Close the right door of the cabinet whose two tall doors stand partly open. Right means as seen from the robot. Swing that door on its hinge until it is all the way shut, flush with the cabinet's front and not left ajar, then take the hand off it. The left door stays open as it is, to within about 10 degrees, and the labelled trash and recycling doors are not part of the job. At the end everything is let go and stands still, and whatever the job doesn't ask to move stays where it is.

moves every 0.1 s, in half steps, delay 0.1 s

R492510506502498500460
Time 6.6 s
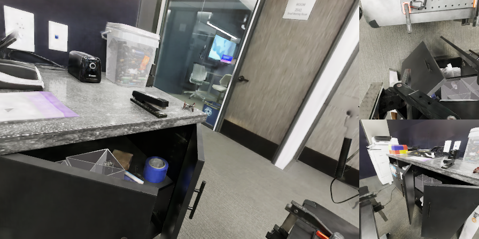C521 R580491329491600496423491437087e645400230

R484520510502498500460
R463552525506492502460
R443580541512488502460
R429616557516480502460
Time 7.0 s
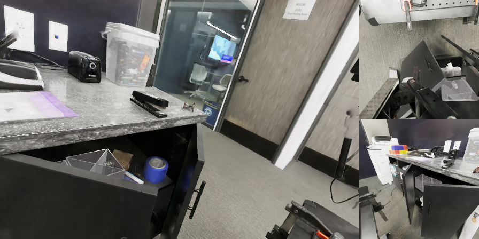C521 R577496332490600499424492435055e642399234

R423640566520476502460
R426656575524470502460
R430662579526468503464
R438664583530464503474
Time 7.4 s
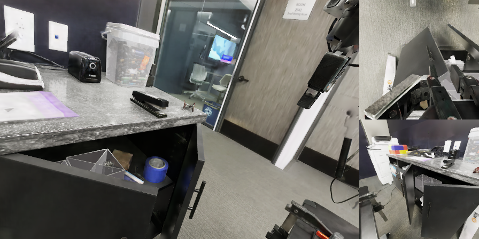C521 R566517341488599510433499426016e631397248

R444666585530464505484
R450666587532464505494
R454668591532464503500
R454668595532464501500
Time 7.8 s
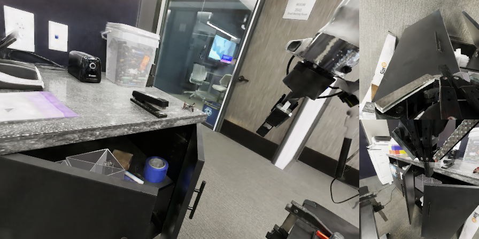C521 R559541352482596523447510416000e613402268

R448670599532466501500
R444662599526470503500
R440654597522476504500
R434628585518482506500
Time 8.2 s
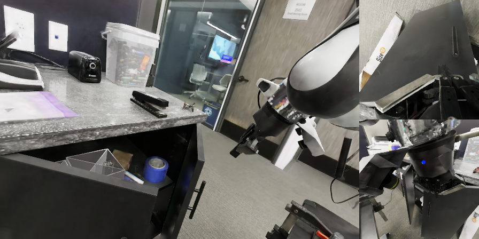C521 R553564362478592532462522410000e601416291

R428604575516484506500
R425572556514488504500
R423546546510492504500
R421522534510500508500
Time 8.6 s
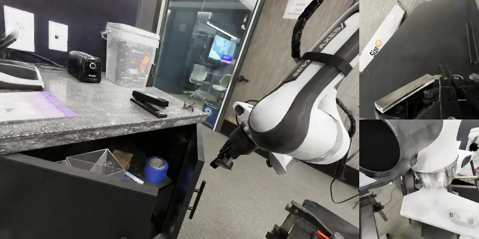C521 R542579370474590535467525409000e595432304

R421506528508504510500
R415500526508514516500
R405496528506520522500
R391496534505526528500
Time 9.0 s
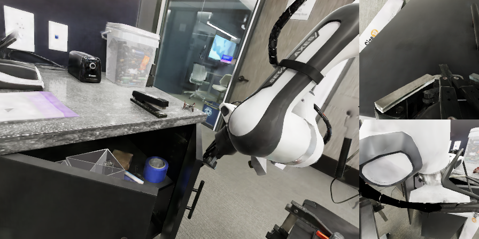C521 R534580371470588537463525411000e591437306

R379496544505528530500
R377496554505530532500
R379496560505530532500
R393496564505528530500
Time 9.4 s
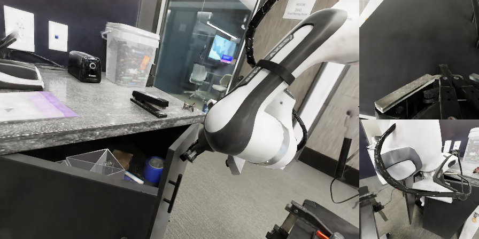C521 R518580375464584541449519416000e587444308

R407498564503526528500
R427498559504522524500
R441498551504520520500
R457496543504516516500
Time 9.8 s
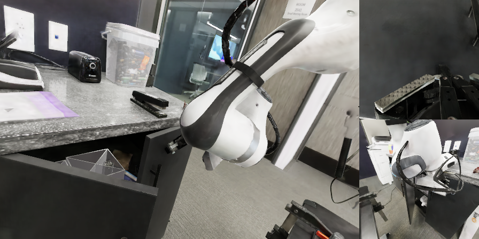C521 R507580382458579545439512422000e584451309

R467496535504512512500
R471496529504510508500
R475494528504508506500
R475494526504506504500
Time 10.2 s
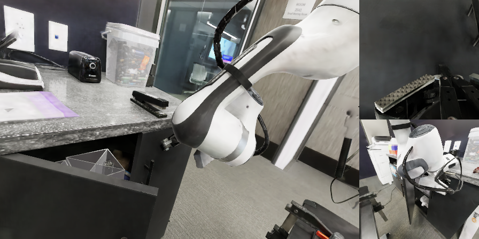C521 R504580385457577547436511424000e583454310

R478494524502504502500
R482494522
R486496518
R490496514
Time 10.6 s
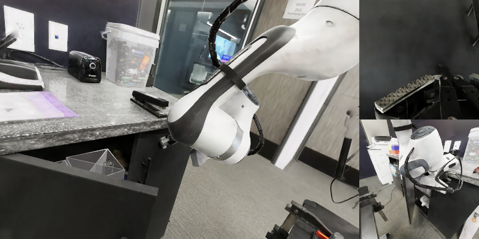C521 R503580386457577548435511425000e582455310

R490496512
R490496512
R490496512
R490496512
